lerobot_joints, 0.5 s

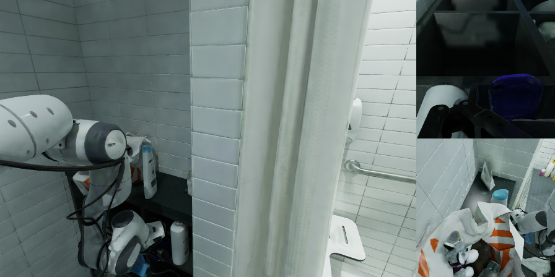R joints -5 81 -2 -108 0 212 8, 535 -78 -266, 40 -8 -91, 22 98 1, 84. Camera -66 -422 502, 93 19 -33, 20 -98 1
{"j1.pos": -4.7, "j2.pos": 81.2, "j3.pos": -1.7, "j4.pos": -107.6, "j5.pos": -0.3, "j6.pos": 212.3, "j7.pos": 8.2, "grip.pos": 100}

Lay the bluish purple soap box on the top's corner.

{"j1.pos": -3.6, "j2.pos": 85.2, "j3.pos": -2.3, "j4.pos": -101.5, "j5.pos": 1.4, "j6.pos": 211.9, "j7.pos": 8.3, "grip.pos": 100}
